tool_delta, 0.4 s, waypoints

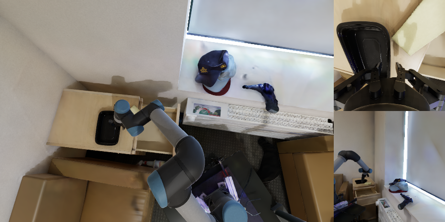R -300 1192 188, -26 94 -23, 97 25 -6, 40. Camera 1226, 0 97 24, 100 0 0

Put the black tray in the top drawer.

R499501517500500500460
